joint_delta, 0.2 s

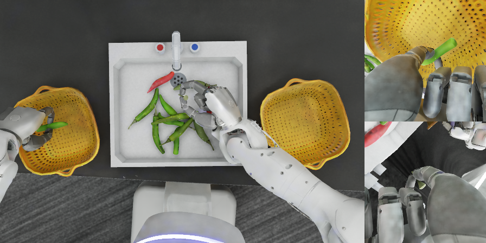R joints 51 -31 -7 73 -51 -39 26, 490 10 118, 22 93 -31, -97 19 -13, 2, tips -41 -89 189, -40 -97 188, -24 -75 101, -4 -76 95, 16 -83 86. L joints 61 -81 6 101 -98 27 -9, 402 368 84, -15 -2 -99, 98 14 -15, 9, tips -40 84 194, -40 100 193, -21 73 101, -1 75 98, 17 80 87. Camera 435 -1 856, -2 1 -100, 1 -100 -1

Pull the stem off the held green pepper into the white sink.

R500500500500500500500499 L498502502499499501500500t500500500
